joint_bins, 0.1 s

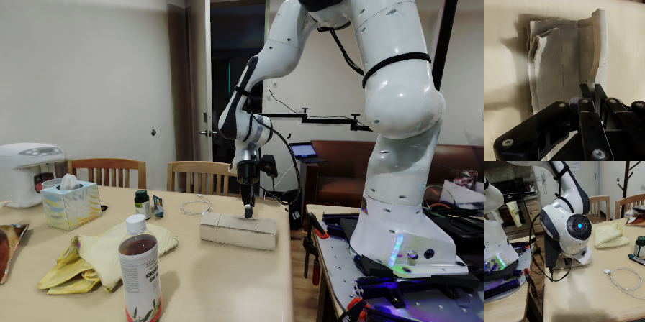R joints -39 20 6 -139 33 124 -55, 340 -100 75, -12 65 -75, 11 76 64, 9. Camera 272 507 390, 15 -96 -23, -99 -15 1

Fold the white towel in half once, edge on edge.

126 134 127 132 128 125 126 0
